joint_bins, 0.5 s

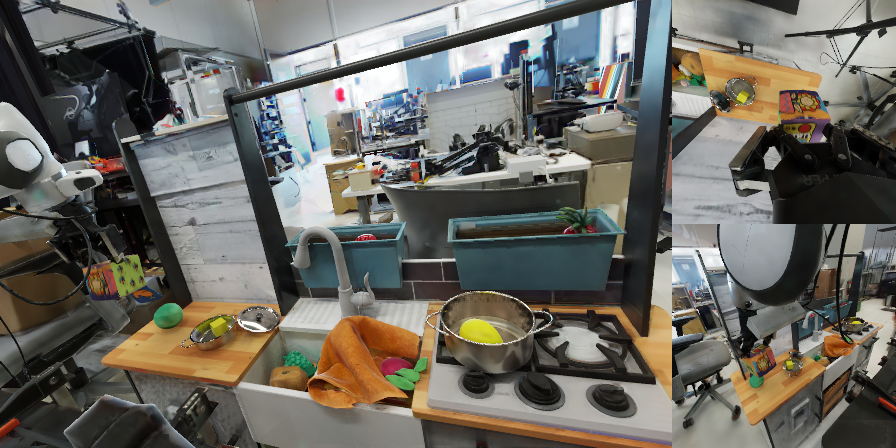R joints 39 34 -7 -115 -3 162 21, 566 339 325, 23 6 -97, -25 97 0, 66. Camera 188 -407 537, 85 42 -31, 38 -90 -20

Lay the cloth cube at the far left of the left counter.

137 138 123 129 126 143 135 75
